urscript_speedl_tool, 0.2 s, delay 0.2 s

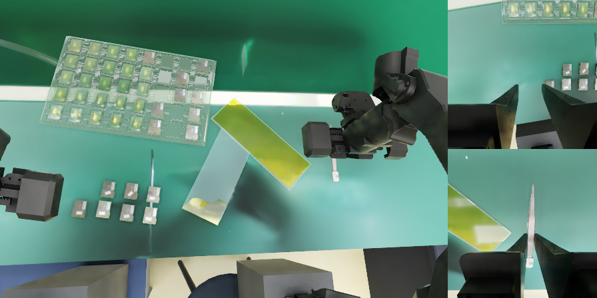R 295 541 156, 0 100 -3, 100 0 1, 8. L -260 483 70, 4 97 23, 99 -1 -12, 32. Camera 590, 12 95 27, 99 -12 0

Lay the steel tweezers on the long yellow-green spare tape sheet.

speedl(in_tool([0.122, -0.192, 0.018, -0.03, -0.01, -1.21]), a=5) # right
rq_move(239) # right
speedl(in_tool([0.000, 0.000, 0.000, 0.00, 0.00, 0.00]), a=5) # left
rq_move(157) # left
